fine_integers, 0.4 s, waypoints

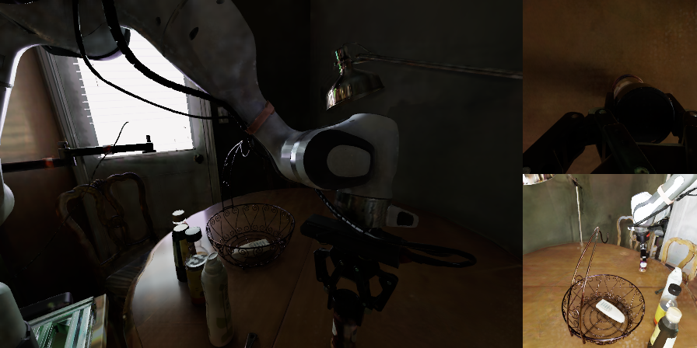R 513 -222 114, -24 -6 -97, -28 96 1, 49. Camera 233 -406 466, 51 82 -27, 84 -54 -5
51292,-22225,11363,4098,-28645,432,4914

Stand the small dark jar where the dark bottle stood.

50947,-10009,12166,12324,-26780,1315,888
